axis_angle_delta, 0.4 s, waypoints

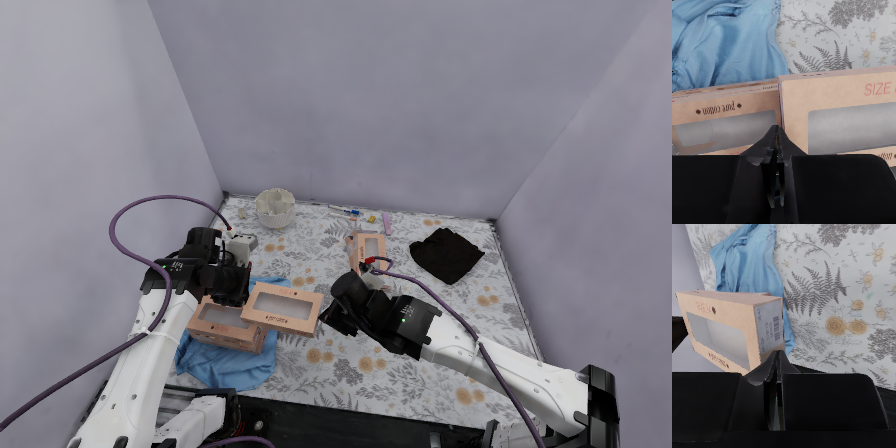R 208 97 199, 49 48 -73, -14 -78 -61, 0. L 231 291 191, 45 -23 -86, -17 -97 17, 0. Camera -42 64 805, 66 4 -75, 10 -99 3

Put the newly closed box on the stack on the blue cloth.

right position: -0.2 11.1 2.2; rotation: 0.92 -0.14 0.37 6.2
left position: -1.3 5.9 1.4; rotation: -0.98 0.06 -0.18 8.5
